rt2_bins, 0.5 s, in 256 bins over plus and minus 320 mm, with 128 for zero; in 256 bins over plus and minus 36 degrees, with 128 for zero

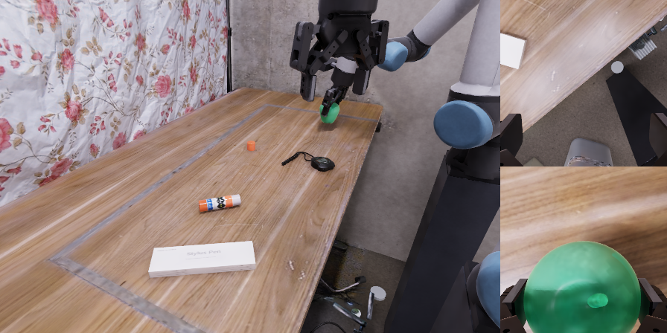R 449 -353 79, 24 -6 -97, -23 -97 0, 67. L 335 247 309, 0 1 -100, -66 -75 -1, 85. Camera 253 705 436, 38 -78 -49, -90 -44 0

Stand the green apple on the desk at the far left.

0 147 181 129 128 129 150 173 128 128 128 128 128 128 0
